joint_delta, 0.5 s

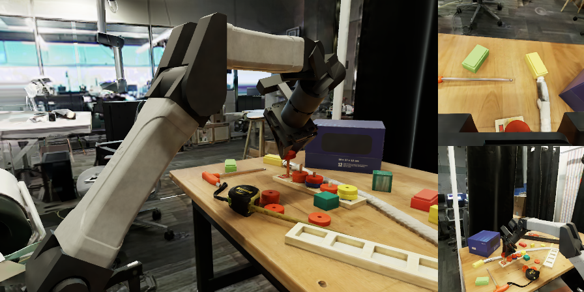R joints 6 132 130 -61 -43 -68, 519 139 74, 27 71 -65, 96 -18 20, 33. Camera 14 -326 234, 54 82 -20, 83 -55 -2

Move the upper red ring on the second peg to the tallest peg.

R501501495500501500486
